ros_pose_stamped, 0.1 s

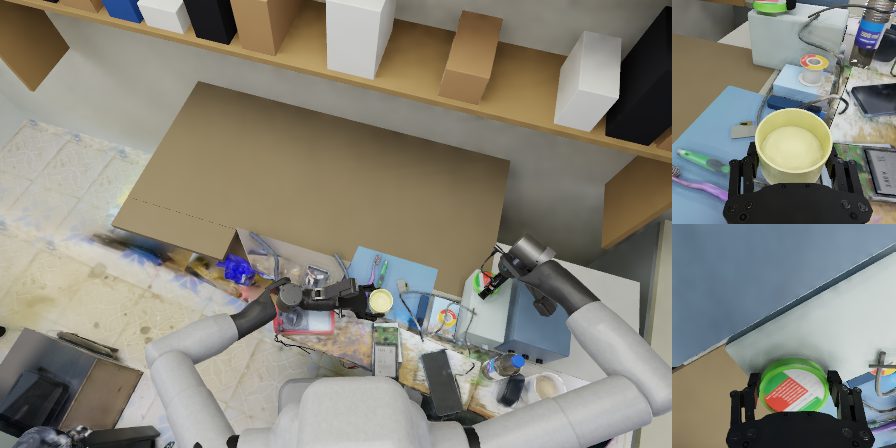R 381 -408 132, 0 1 -100, -67 74 0, 68. L 359 -106 74, 1 -95 -31, -100 -1 0, 64. Camera 50 26 1245, 43 -1 -90, -3 -100 0
right_pose: {position: {x: 0.3809, y: -0.4083, z: 0.1319}, orientation: {x: -0.357, y: 0.934, z: 0.003, w: 0.002}}
right_gripper: {position: 0.0679}
left_pose: {position: {x: 0.3591, y: -0.1057, z: 0.0744}, orientation: {x: 0.576, y: -0.569, z: 0.417, w: 0.414}}
left_gripper: {position: 0.0638}

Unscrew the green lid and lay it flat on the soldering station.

right_pose: {position: {x: 0.3774, y: -0.4141, z: 0.1275}, orientation: {x: -0.353, y: 0.936, z: 0.003, w: -0.001}}
right_gripper: {position: 0.0279}
left_pose: {position: {x: 0.3590, y: -0.1058, z: 0.0744}, orientation: {x: 0.576, y: -0.569, z: 0.417, w: 0.413}}
left_gripper: {position: 0.0221}
